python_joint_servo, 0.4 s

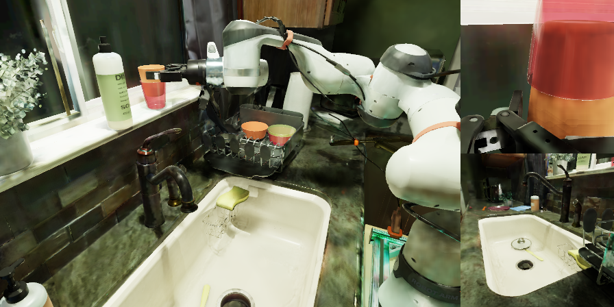R joints -79 76 98 -113 23 187 -98, 778 -73 385, 88 47 0, -47 88 0, 88. Camera 180 533 521, 42 -79 -45, -88 -47 0
arm.servo_j([-1.372, 1.323, 1.707, -1.966, 0.398, 3.261, -1.714])
arm.gripper.move(0.088)

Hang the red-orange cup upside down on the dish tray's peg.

arm.servo_j([-1.374, 1.326, 1.704, -1.968, 0.383, 3.252, -1.693])
arm.gripper.move(0.048)
